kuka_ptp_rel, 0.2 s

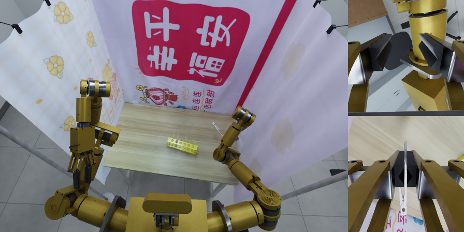R joints -33 97 124 -92 146 -127 -58, 510 -389 153, 17 10 -98, -51 86 0, 3. L joints -27 95 -69 -48 26 -135 -41, 69 342 586, -79 1 -62, 57 -35 -74, 39. Camera -109 -7 1358, 55 0 -83, 3 -100 2

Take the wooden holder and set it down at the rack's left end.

R: PTP_REL {A1 4.82, A2 0.19, A3 -3.44, A4 4.27, A5 1.87, A6 -4.38, A7 -7.96}
R: GRIP(0.0)
L: PTP_REL {A1 2.95, A2 -2.68, A3 3.56, A4 3.09, A5 8.07, A6 1.86, A7 3.60}
L: GRIP(39.3)
